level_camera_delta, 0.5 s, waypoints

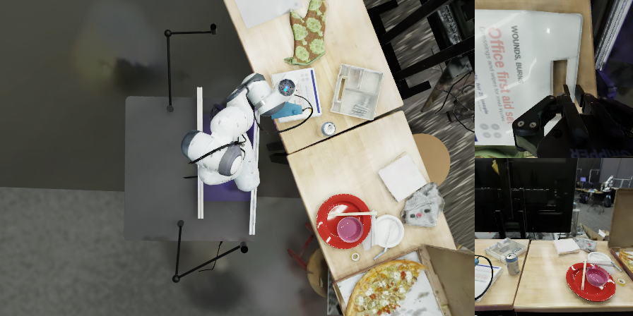R 238 1973 261, 2 100 0, -99 2 -17, 18. Camera 1988, 3 100 -1, 100 -3 0

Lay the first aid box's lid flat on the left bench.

R501500504501500501483
